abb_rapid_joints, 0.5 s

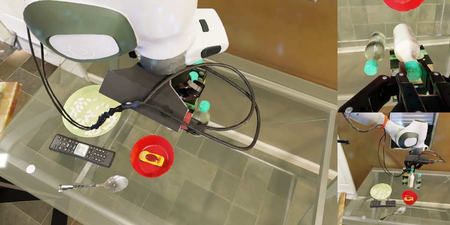R joints 1 20 3 -103 9 129 -59, 665 72 215, 9 15 -98, -84 54 1, 26. Camera 639 -186 633, 3 45 -89, 100 -7 0
MoveAbsJ [1.1,19.7,2.7,-103.1,9.2,128.9,-58.8], vmax, fine, tool0;
g_MoveTo 25.5;

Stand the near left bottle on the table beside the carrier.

MoveAbsJ [0.5,22.1,3.1,-105.4,11.5,134.5,-60.3], vmax, fine, tool0;
g_MoveTo 0.2;
